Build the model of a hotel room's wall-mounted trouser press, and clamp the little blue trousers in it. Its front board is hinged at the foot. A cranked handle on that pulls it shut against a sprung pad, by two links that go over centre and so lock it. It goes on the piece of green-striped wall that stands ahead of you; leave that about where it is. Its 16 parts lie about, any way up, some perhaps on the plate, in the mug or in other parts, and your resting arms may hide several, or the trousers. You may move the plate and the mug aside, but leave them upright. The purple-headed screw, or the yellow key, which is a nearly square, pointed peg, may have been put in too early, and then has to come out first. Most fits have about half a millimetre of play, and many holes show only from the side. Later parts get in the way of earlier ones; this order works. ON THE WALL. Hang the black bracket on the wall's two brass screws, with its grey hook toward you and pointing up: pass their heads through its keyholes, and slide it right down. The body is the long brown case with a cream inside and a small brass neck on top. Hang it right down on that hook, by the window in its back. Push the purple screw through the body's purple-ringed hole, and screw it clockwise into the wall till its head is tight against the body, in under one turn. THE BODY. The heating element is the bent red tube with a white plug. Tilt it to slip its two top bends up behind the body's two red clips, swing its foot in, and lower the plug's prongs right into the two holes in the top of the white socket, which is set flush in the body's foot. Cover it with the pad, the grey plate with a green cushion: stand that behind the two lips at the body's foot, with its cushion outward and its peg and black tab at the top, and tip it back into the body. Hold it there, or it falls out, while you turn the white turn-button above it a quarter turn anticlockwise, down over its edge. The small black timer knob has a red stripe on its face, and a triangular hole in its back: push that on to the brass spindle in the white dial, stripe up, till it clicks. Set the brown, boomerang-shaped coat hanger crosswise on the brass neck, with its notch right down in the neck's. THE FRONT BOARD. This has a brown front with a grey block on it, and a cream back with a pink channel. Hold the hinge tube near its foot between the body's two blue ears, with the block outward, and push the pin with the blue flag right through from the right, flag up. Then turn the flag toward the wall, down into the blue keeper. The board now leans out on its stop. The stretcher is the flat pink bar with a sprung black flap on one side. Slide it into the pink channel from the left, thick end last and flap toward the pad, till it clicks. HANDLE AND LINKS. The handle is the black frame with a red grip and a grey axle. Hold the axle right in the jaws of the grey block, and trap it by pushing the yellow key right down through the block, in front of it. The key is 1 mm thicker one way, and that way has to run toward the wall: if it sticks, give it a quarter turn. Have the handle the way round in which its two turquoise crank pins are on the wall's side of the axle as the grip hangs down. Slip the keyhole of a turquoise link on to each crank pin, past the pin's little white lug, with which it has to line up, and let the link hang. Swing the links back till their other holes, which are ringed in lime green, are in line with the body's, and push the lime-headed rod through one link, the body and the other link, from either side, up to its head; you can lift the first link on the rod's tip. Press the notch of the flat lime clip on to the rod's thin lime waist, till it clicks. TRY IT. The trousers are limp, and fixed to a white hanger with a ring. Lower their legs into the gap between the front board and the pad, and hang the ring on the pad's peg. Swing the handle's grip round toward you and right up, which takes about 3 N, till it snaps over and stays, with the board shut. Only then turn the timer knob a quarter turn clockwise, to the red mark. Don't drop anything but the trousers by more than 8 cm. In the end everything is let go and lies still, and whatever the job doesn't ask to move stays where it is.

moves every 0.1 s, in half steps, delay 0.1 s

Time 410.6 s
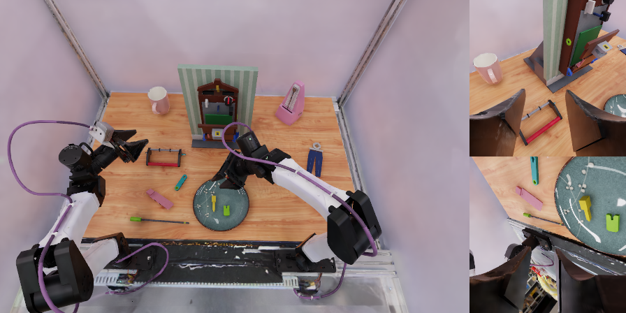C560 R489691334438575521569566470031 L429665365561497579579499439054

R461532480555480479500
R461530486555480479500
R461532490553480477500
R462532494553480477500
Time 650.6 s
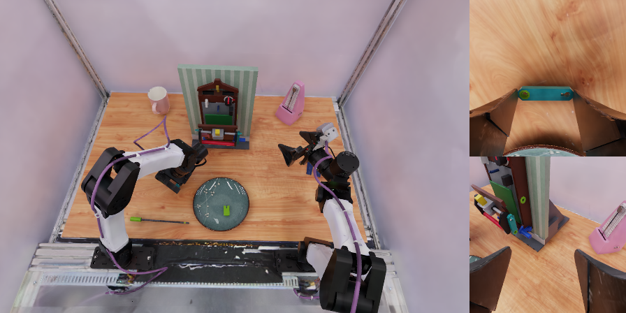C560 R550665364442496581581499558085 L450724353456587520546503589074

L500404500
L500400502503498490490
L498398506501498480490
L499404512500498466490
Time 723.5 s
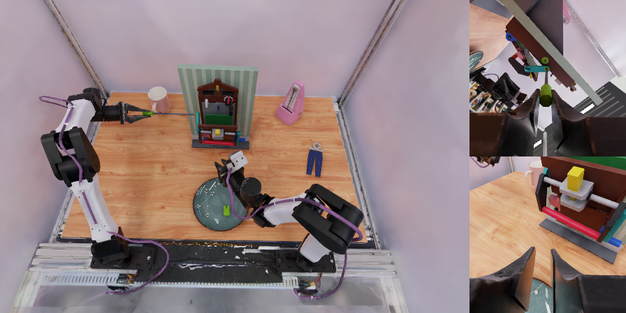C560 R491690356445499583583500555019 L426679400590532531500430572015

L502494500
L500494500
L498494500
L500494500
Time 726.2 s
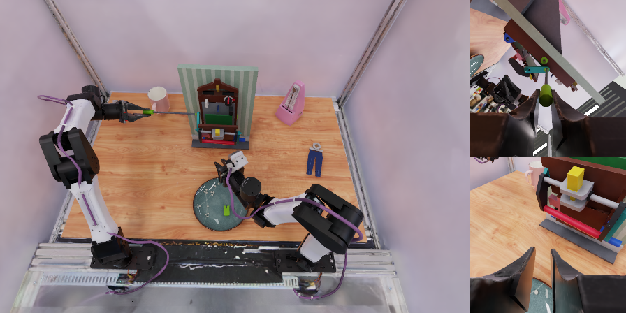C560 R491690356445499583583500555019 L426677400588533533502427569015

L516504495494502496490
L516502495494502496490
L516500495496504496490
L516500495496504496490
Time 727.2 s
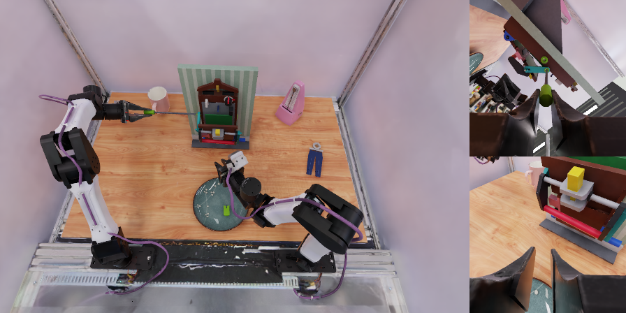C560 R491690356445499583583500555019 L427676400589533532502428570015

L478516505
L476522505496498496490
L476528505494498494490
L476532505492498494490
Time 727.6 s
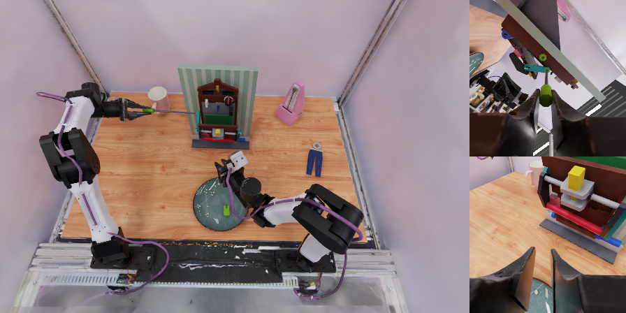C560 R491690356445499583583500555019 L427674400589534532504427568015

L478532505492498494490
L478532505492498494490
L480532507494498494490
L480532507494498494490
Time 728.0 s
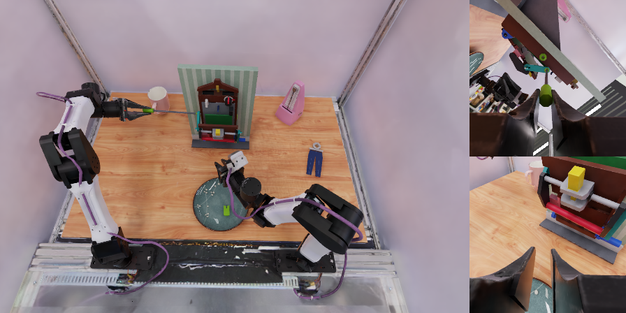C560 R491690356445499583583500555019 L427674400589534531504427568015

L482528507494498494490
L482520505
L486506503
L492494502
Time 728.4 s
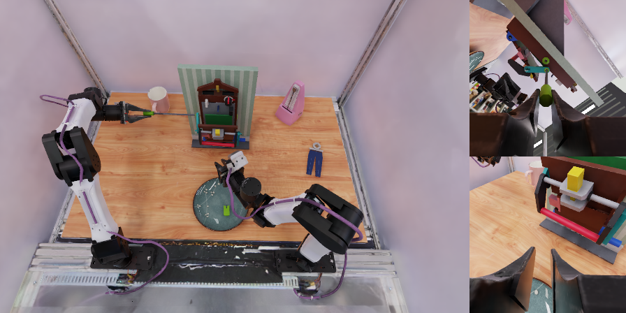C560 R491690356445499583583500555019 L426679400589533530501431572015

L498490502
L498492502
L500494500
L500496500
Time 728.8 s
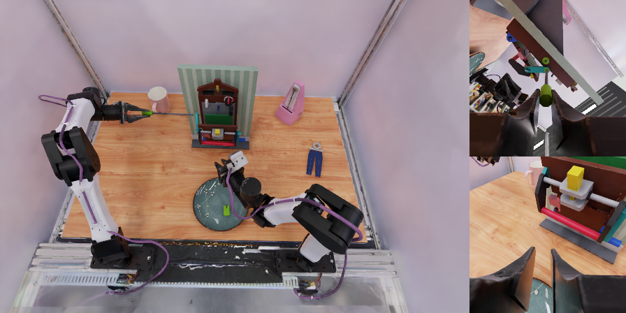C560 R491690356445499583583500555019 L425679400589533531502429571015

L500496500
L500496498
L500496498
L500496498
L500496498
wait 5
L498496500500500496490
L496496500500500492490
L496496500500500492490
L496496500500500492490
L496498500500500494490
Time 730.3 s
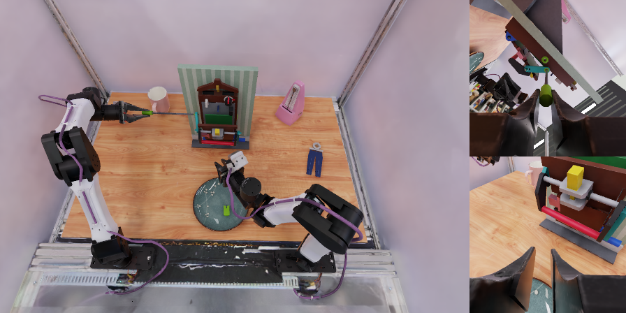C560 R491690356445499583583500555019 L425678400590532531501429571015

L498498500500500494490
hold
hold
L498504502
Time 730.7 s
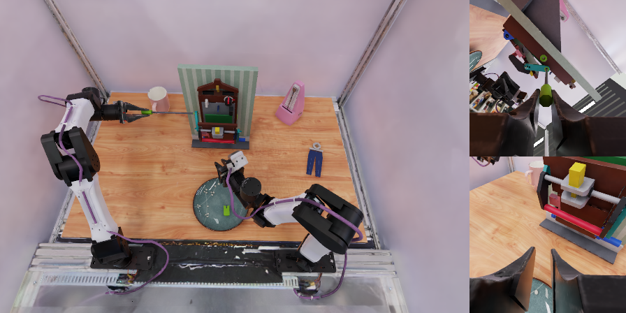C560 R491690356445499583583500555019 L425677400590530531500429570015

L498506502
L500506502
L500508502
L500508502
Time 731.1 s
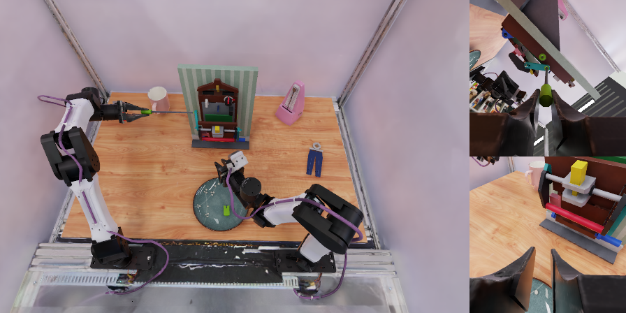C560 R491690356445499583583500555019 L425677400591529531499428570015

L500508502
L500508502
L500508502
L500506502
L500504500
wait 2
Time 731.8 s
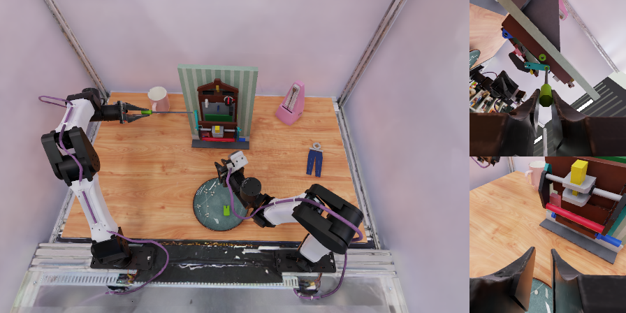C560 R491690356445499583583500555019 L425678401591529531499429571015

hold
L506502500
L512502499
L514502499
L516496499
L516488501506502506490
L516484499508504506490
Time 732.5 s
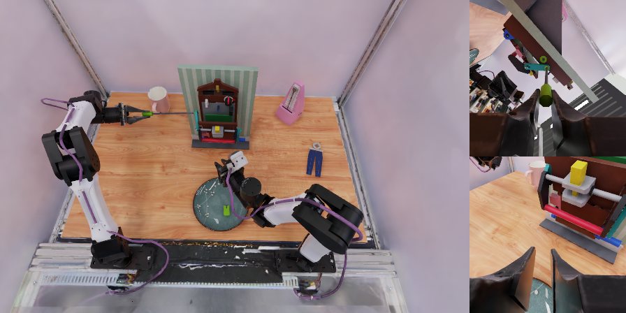C560 R491690356445499583583500555019 L425680401591528531496432573015

L516482499508504506490
L516480499508504506490
L516482499508504506490
L516482499508504506490
L512482499508504506490
L508482500508502506490
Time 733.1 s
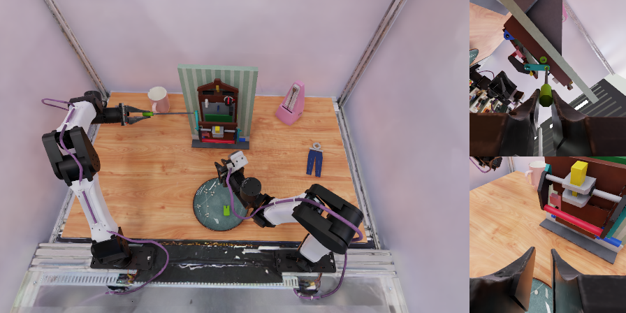C560 R491690356445499583583500555019 L425680401591528531496432573015

L506484500506502506490
L502488498504500504490
L502490498
L500492498
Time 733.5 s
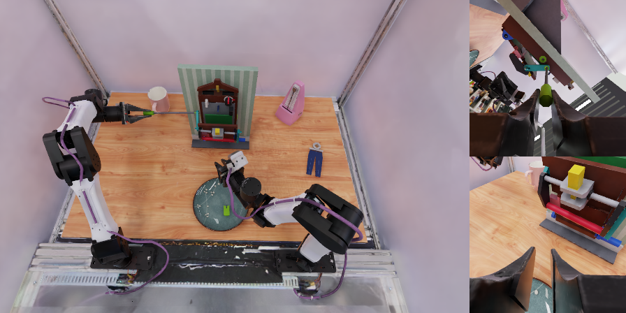C560 R491690356445499583583500555019 L426679401591528530498430572015

L500494498
hold
hold
L500504500
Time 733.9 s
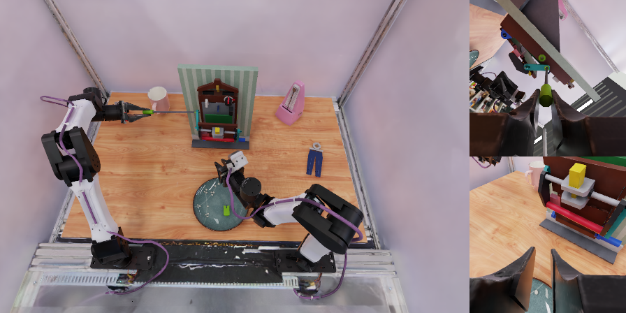C560 R491690356445499583583500555019 L426678401591529531498429571015

L500504498
L500504498
L500504498
L500504498
L500504498
L500504498
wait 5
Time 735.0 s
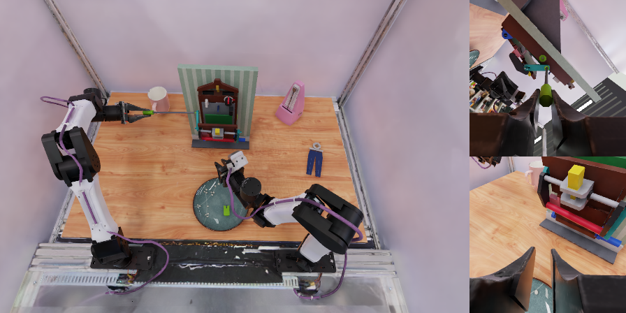C560 R491690356445499583583500555019 L426678400591529531498430571015

L504500500
L506498498
L508498498
L510496499
L512496501
L514498501
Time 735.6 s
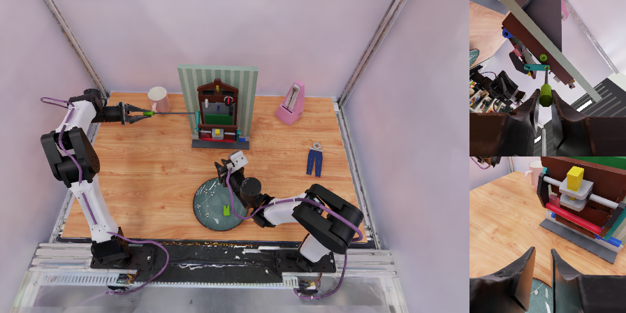C560 R491690356445499583583500555019 L426678400591529531498430571015

L514498503
L514498503
L514498503
L514498503
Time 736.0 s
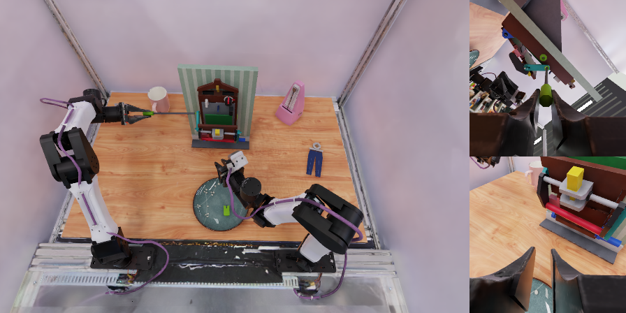C560 R491690356445499583583500555019 L426678399590529532498429571015

L514498503
L514498503
L512498501
L512498499
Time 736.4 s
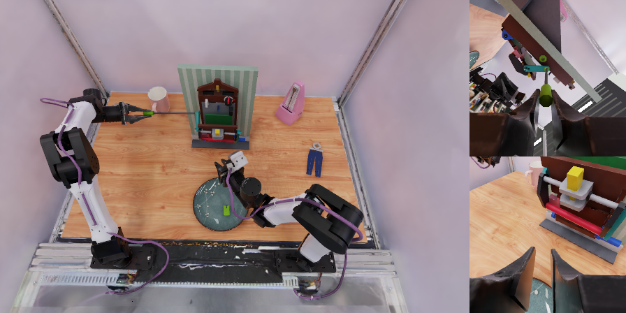C560 R491690356445499583583500555019 L426678400590529532498429571015

L512496497
L512496497
L506496500
L500496500
L494496500
L492496502
L488498505
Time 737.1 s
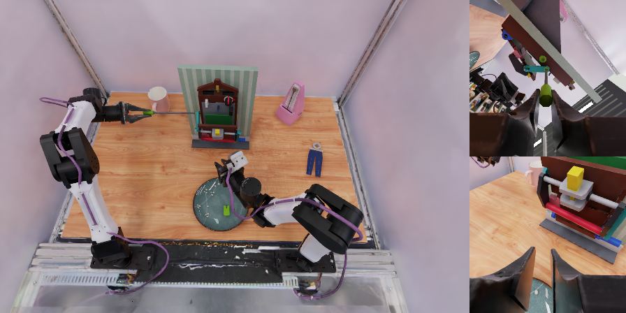C560 R491690356445499583583500555019 L427677400590530532499429570015

L478506505
L474510505
L474516505496500494490
L478524505494498492490
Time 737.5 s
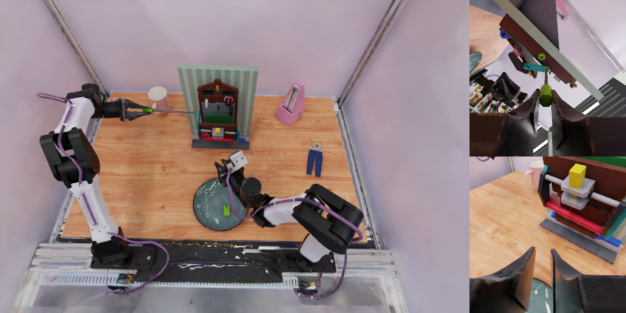C560 R491690356445499583583500555019 L427674400590531531502426568015

L480526505491498490490
L480524505491498490490
L480524505491498490490
L480526505491498490490
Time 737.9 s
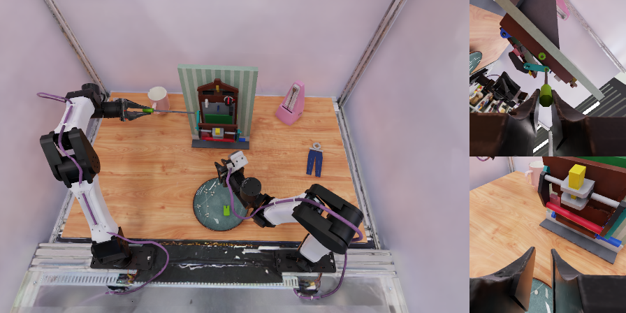C560 R491690356445499583583500555019 L427674400590532531502427568015

L480522505494498492490
L484514505498498494490
L488502505
L494492502506500500490
